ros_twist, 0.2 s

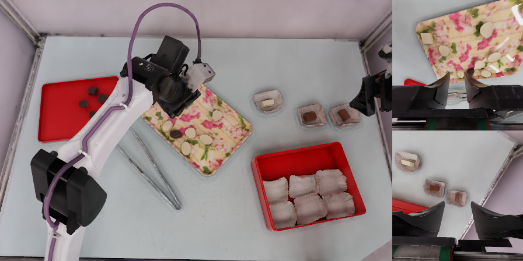R 487 -453 119, 57 28 -77, 44 -90 0, 70. L 466 67 78, 25 -28 -93, -79 -61 -3, 36. Camera 161 0 750, 33 1 -94, 2 -100 0

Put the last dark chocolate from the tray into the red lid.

right_twist: {linear: {x: 0.000, y: 0.000, z: 0.000}, angular: {x: 0.00, y: 0.00, z: 0.00}}
right_gripper: {position: 0.070}
left_twist: {linear: {x: -0.075, y: 0.003, z: -0.004}, angular: {x: 0.10, y: 0.09, z: -0.41}}
left_gripper: {position: 0.035}
